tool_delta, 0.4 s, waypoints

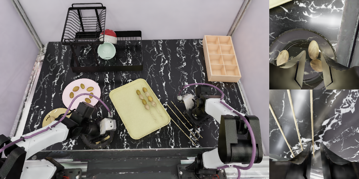R 283 937 372, -9 99 14, 84 0 55, 17. L -153 918 319, 63 77 9, 15 0 -99, 30. Camera 956, -1 85 53, 100 1 0

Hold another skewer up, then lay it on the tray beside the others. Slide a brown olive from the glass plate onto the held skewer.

R497495509500499502501 L492501509499500501501
